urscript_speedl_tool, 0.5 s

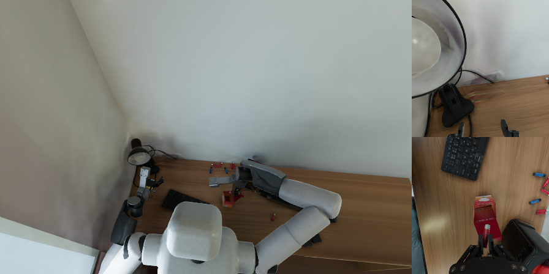R 177 1155 406, -4 100 4, 5 -4 100, 9. L -258 1235 514, 17 58 80, 98 0 -21, 70. Camera 1362, 2 84 54, 100 -3 0

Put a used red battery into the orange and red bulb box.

speedl(in_tool([0.000, 0.001, 0.061, 0.00, 0.00, 0.00]), a=5) # right
rq_move(255) # right
speedl(in_tool([0.000, 0.000, 0.000, 0.00, 0.00, 0.00]), a=5) # left
rq_move(0) # left
